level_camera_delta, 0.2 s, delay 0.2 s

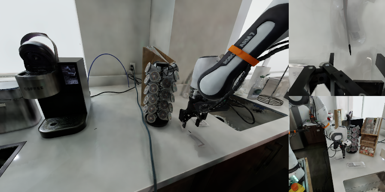R 259 372 463, 1 100 0, -99 1 -17, 72. Camera 412, 2 41 91, 100 -4 0

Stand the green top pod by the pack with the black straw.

R495391500513479510501
